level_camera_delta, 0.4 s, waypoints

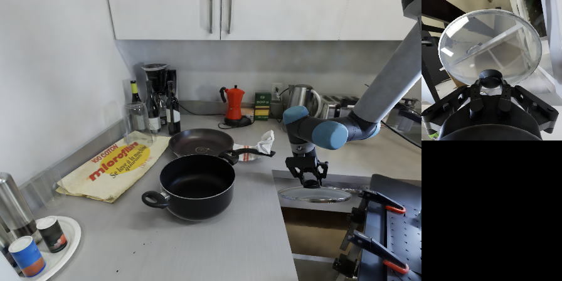R 381 481 618, 38 92 -3, -80 34 50, 43. Camera 921, 0 45 90, 100 0 0

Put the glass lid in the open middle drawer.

R517665516509502500460
